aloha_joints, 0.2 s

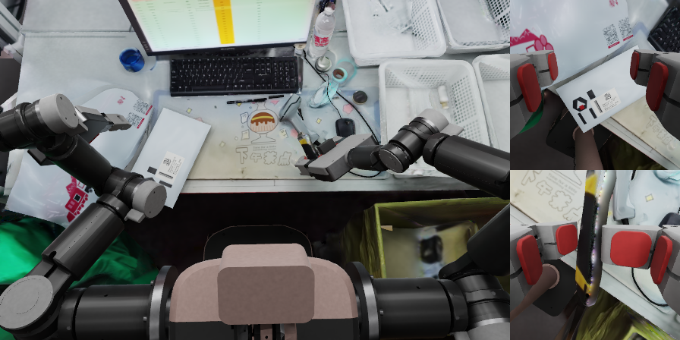R joints -119 -80 -65 113 -31 26 5, 388 -164 114, 30 20 -93, 54 -84 -1, 0. L joints -153 -117 88 -107 41 147 -24, 430 411 197, 32 0 -95, 60 -77 21, 105. Camera 84 12 1121, 26 -1 -97, -2 -100 0
[-2.666, -2.046, 1.533, -1.872, 0.709, 2.570, -0.411, 0.99, -2.069, -1.388, -1.143, 1.972, -0.537, 0.458, 0.093, 0.00]

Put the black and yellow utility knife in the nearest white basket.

[-2.666, -2.046, 1.533, -1.872, 0.709, 2.570, -0.411, 0.98, -1.971, -1.238, -1.229, 2.027, -0.592, 0.519, 0.066, 0.00]
